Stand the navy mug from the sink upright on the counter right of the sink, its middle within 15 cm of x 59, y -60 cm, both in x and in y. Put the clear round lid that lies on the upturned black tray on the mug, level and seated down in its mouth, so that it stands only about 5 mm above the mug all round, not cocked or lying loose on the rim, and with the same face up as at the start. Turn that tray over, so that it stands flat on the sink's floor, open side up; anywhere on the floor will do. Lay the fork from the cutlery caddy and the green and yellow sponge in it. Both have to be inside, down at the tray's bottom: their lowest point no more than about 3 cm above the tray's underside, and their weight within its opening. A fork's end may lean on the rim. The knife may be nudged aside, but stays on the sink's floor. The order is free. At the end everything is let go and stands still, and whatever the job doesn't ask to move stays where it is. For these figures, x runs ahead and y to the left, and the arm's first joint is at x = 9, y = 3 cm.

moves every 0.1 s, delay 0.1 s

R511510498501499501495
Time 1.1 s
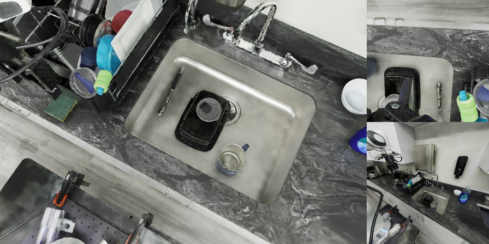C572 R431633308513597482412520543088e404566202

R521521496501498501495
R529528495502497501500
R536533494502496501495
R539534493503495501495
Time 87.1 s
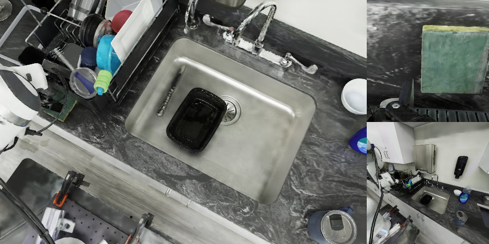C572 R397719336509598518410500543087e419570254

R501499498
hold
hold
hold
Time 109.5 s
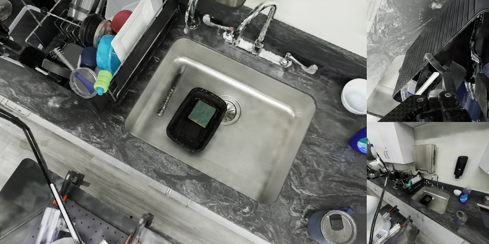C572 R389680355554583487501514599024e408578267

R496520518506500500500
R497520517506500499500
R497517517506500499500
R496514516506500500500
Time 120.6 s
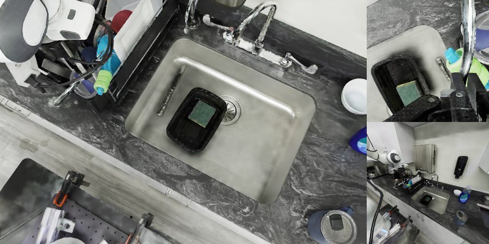C572 R444666332507599492438511578010e418563224

R549521495503488503490
R538517498503491501490
R538520502502492501490
R539522505502491500490
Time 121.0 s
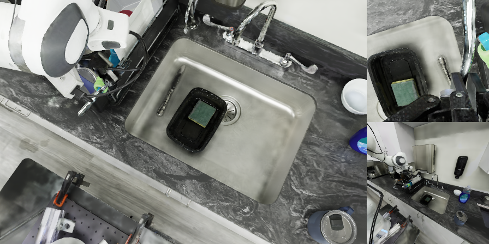C572 R454672330504600492429508570010e421563227

R544525508502490500490
R538518508503493500490
R540519509503493500490
R542519510503492500490
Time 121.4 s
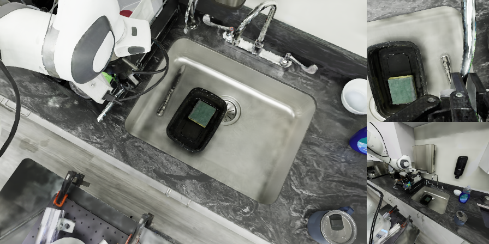C572 R463680331502600492423506563010e424564233

R547522511502491500490
R540517510502493499490
R542519510502493499490
R543520511502492499490
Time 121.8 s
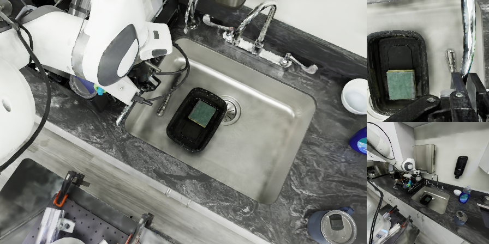C572 R472687333500600491417505556010e428566241

R547522511502491500490
R541516510503493499490
R543518510503493499490
R544520511502492499490
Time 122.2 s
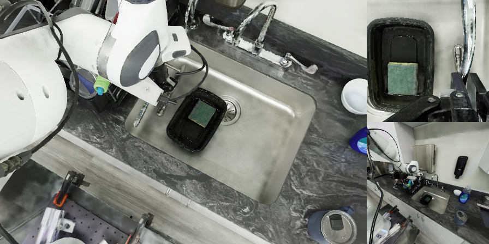C572 R480694334499600491412504548010e432569249

R548522511502491500490
R542517510502493499490
R543520510502493499490
R544522510502492499490
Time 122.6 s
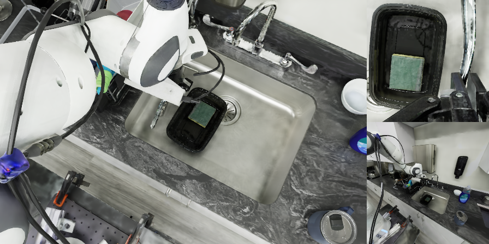C572 R489702336498599490408502540010e437573256

R547525510503491499490
R541519509503493499490
R539523509503494499490
R537526509502494499490
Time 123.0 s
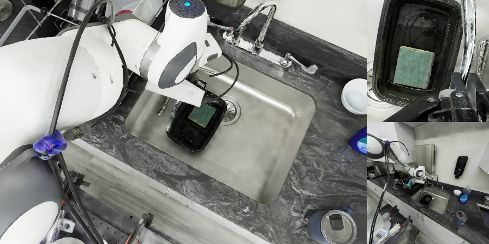C572 R498710337496599489405500532010e443579263

R538531510502494498490
R533524510503496498490
R530529509503497498490
R527532509503498498490
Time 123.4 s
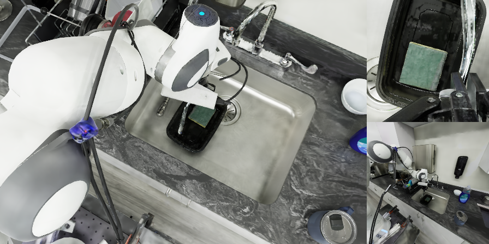C572 R504720339496599488404499527010e448585269

R526536508503498498490
R523528508504499498490
R521530507504499498490
R520532507504500498490
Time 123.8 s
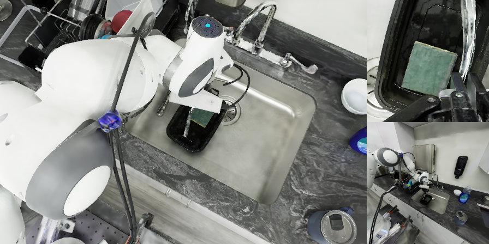C572 R507731339496599488403499524010e452592274

R519537506504500497490
R517529506504501497490
R517531506504501497490
R516531507504501498490
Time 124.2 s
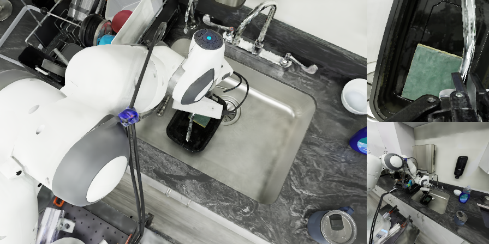C572 R508743339496599488403499524010e455599278

R517530508504501498490
R516521508504501497490
R516518508504501497490
R515514508504501497490
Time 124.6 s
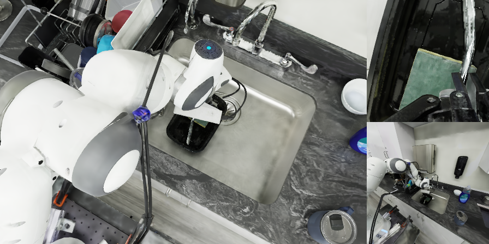C572 R508753339496599487403499524010e458605281

R515512508504501497490
R514510507504501498490
R514508507504501498490
R514506507504501498490
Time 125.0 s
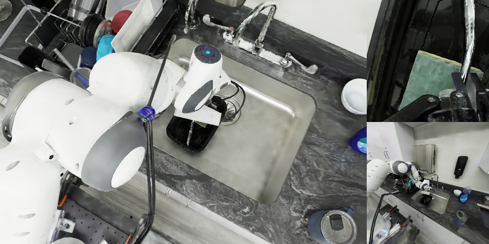C572 R508758339496599487403499524010e459609282

R514504507504501497490
R514503507504501497490
R514503507504501497490
R513502507504501497490
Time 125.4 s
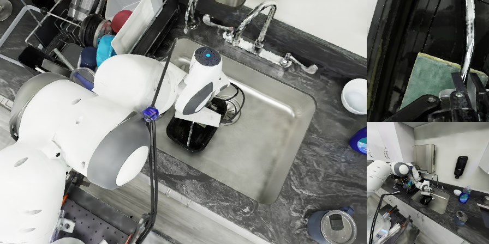C572 R509761339496599487403499523010e460612283

R513499507504501497490
R513496507504501497490
R513494507504501497490
R513493506504501498490
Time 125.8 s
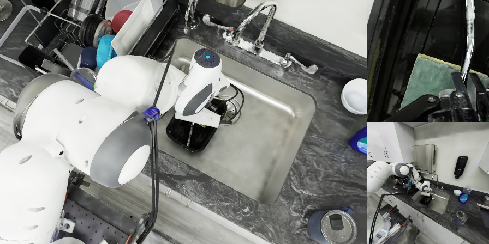C572 R509762340496599488403499523010e460613283

R511493504503501498490
R508495502
R504496500
R500497499
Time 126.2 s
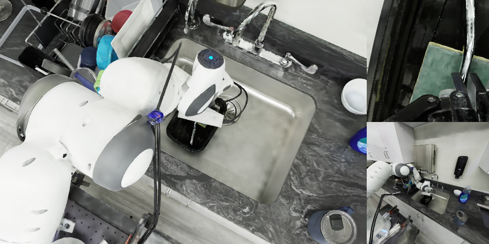C572 R512761341497600491403500525010e461613283

R498497499
R498497499
R499497498
R499497498
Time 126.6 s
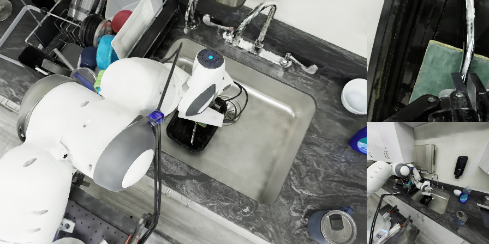C572 R512761341498600491403500524010e461613283

R499498497
R499498497
R498499497
R498499497
R498500497
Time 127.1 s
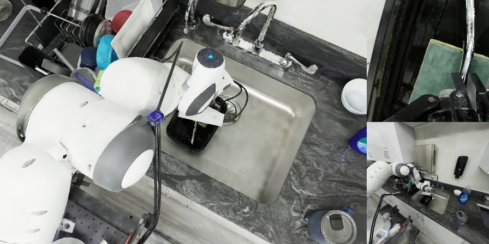C572 R512761341498600491403500524010e461612283

R499500498
hold
hold
hold
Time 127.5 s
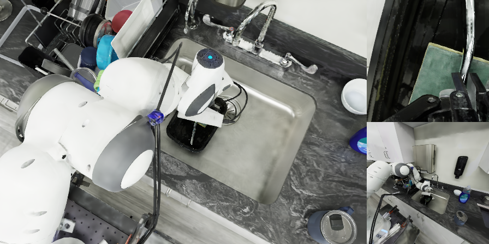C572 R512761341498600491403500524009e461612282

hold
R500500500500500500521
R500500500500500500521
R500500500500500500521
R500500500500500500512
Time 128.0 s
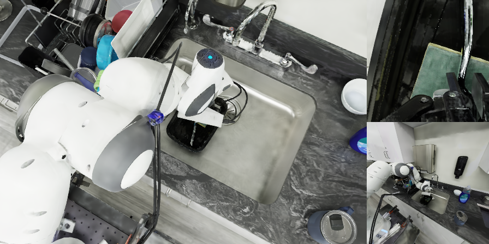C572 R512761341498600491403500524027e461612282

hold
hold
hold
hold
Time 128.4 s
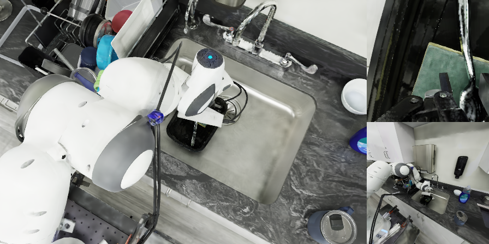C572 R512761341498600491403500524030e461611282

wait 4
R500487500
R500475500
R500455498500501500500
R498439496500502500500
R494429490501506500500
R490425485501509500500
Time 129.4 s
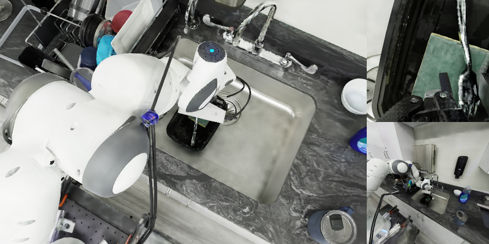C572 R513747342499600493404501526030e459603278

R486426480502513500500
R483428477503515500500
R481432477503516500500
R480435477504517500500
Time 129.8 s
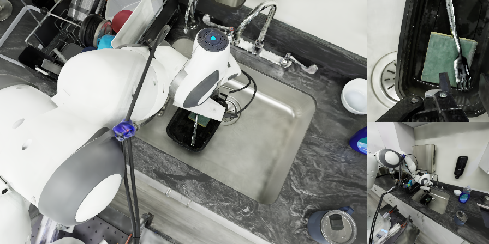C572 R512727338500600496408502539030e453588269

R481446481503515500500
R483455485503512501500
R486472490502508501500
R490486495501505502500
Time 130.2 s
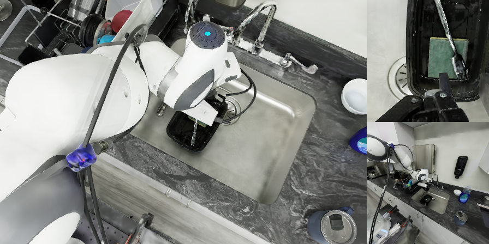C572 R509712333501600499413502550030e447579260

R493495498501503502500
R496500501
R497500502
R498500504
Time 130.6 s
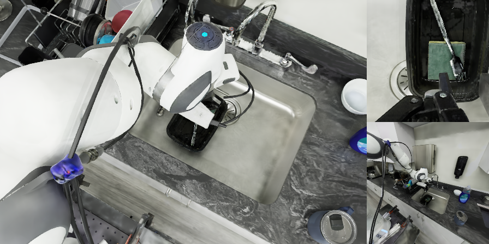C572 R508711331501600499414501552030e445577258

R499499504
R500499503
R501499502
hold
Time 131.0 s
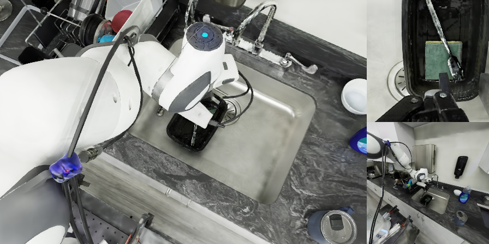C572 R507711332500600500415500553030e445577258

R502499501
R502499501
R501500501
hold
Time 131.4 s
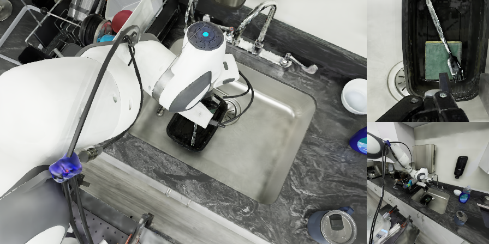C572 R507710332500600500415500553030e445577258

hold
hold
hold
hold
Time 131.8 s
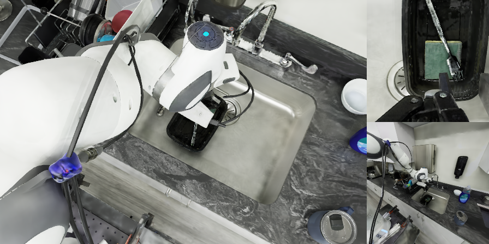C572 R507710332500600500415500552030e445577258

hold
hold
hold
hold
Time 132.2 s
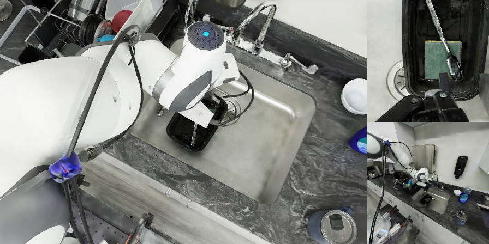C572 R507710332500600500415500552030e445577258

hold
hold
hold
hold
